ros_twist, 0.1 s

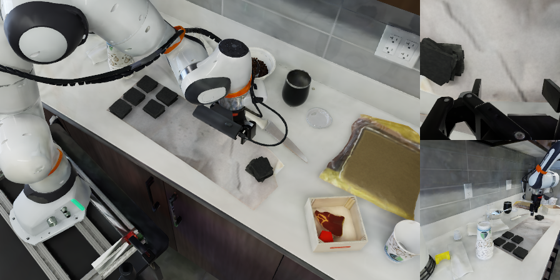R 465 -217 81, 2 -4 -100, -16 99 -4, 74. Camera -50 -661 1043, 39 41 -82, 72 -69 0

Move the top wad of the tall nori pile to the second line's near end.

twist: {linear: {x: 0.011, y: -0.035, z: 0.003}, angular: {x: 0.00, y: 0.00, z: 0.00}}
gripper: {position: 0.074}
